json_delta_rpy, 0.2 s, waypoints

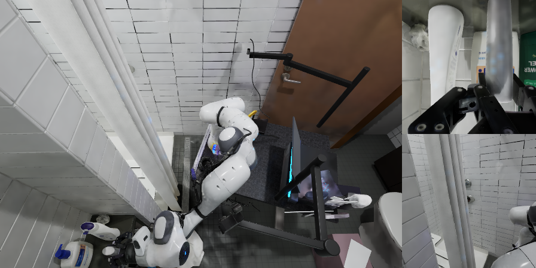R 288 756 228, 89 21 -40, -23 97 0, 30. Camera -79 699 1120, 16 -55 -82, -96 -27 0

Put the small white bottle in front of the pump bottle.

{"arm": {"position": {"x": -2.9, "y": 8.1, "z": -5.5}, "rotation": {"roll": 0.0, "pitch": -0.7, "yaw": 1.5}, "grip": 0.00}}
